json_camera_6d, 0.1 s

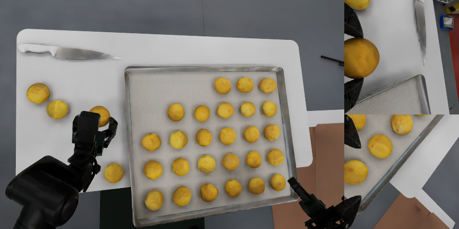R 476 268 838, 14 -25 96, 70 71 8, 83. L -246 5 749, -9 -53 84, 96 17 21, 70. Camera 857, 23 -11 -97
{"right": {"position": [0.476, 0.268, 0.838], "rotation": [0.698, -0.661, -0.275, 0.702, 0.707, 0.083], "gripper": 0.083}, "left": {"position": [-0.246, 0.005, 0.749], "rotation": [0.260, -0.828, -0.498, 0.962, 0.174, 0.212], "gripper": 0.070}}

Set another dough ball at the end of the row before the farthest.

{"right": {"position": [0.476, 0.268, 0.838], "rotation": [0.698, -0.661, -0.275, 0.702, 0.707, 0.083], "gripper": 0.083}, "left": {"position": [-0.174, -0.001, 0.764], "rotation": [0.307, -0.812, -0.496, 0.951, 0.240, 0.195], "gripper": 0.067}}
